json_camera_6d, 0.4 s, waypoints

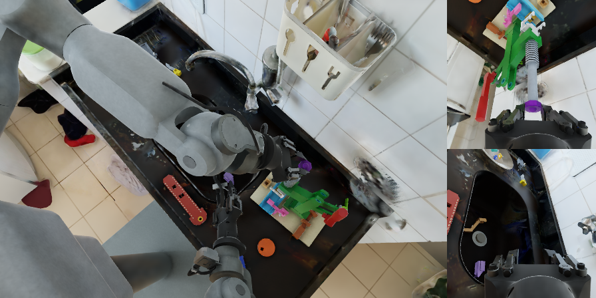R 9 112 771, -1 -66 75, 54 -64 -55, 43. L 183 39 601, 71 19 68, -7 -94 33, 27. Camera 1080, 0 -34 -94
{"right": {"position": [0.009, 0.112, 0.771], "rotation": [-0.842, -0.401, -0.360, 0.539, -0.635, -0.553], "gripper": 0.043}, "left": {"position": [0.183, 0.039, 0.601], "rotation": [-0.702, 0.284, 0.653, -0.069, -0.940, 0.334], "gripper": 0.027}}

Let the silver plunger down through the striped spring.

{"right": {"position": [0.009, 0.112, 0.771], "rotation": [-0.842, -0.401, -0.360, 0.539, -0.635, -0.553], "gripper": 0.044}, "left": {"position": [0.183, 0.041, 0.609], "rotation": [-0.699, 0.287, 0.655, -0.072, -0.940, 0.335], "gripper": 0.000}}
